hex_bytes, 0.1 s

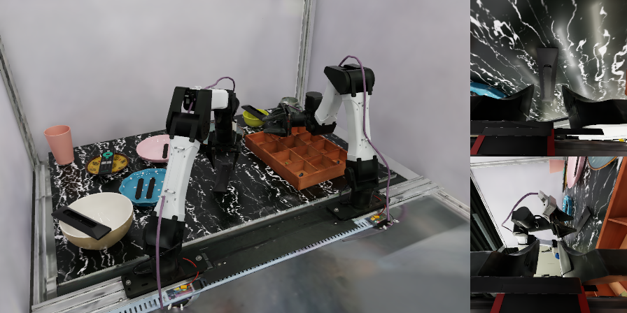R 111 553 1161, -100 1 -8, 1 100 -2, 40. L -39 656 1065, 2 98 21, 100 0 -8, 62. Camera 705, 0 51 86, 100 0 0

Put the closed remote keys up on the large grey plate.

80080080080080080086A7F6805825800800800440
